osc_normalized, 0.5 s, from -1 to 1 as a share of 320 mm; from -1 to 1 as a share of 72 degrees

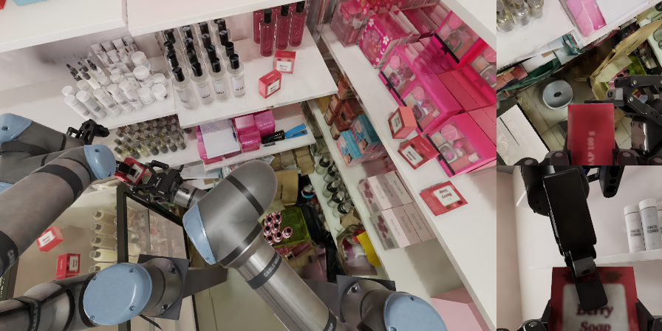R 325 449 256, 26 94 23, 97 -24 -8, 69. L 326 457 268, 11 -31 -94, -21 -94 28, 32. Camera 77 2 937, 41 8 -91, 10 -99 -5

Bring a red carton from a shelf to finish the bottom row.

[-0.055, -0.197, -0.046, 0.001, -0.001, -0.001, -0.99, -0.031, 0.031, 0.054, -0.002, 0.000, 0.003, 1.00]
